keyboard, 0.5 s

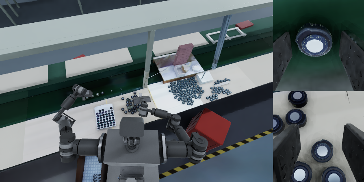R 49 1220 665, -10 76 64, 99 0 15, 37. L -499 1267 690, -1 97 23, -100 0 -5, 43. Camera 1278, 1 86 52, 100 -1 0

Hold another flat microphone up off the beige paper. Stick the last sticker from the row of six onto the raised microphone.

R> x1 L> d55 r72 s30 k3 q3 x11
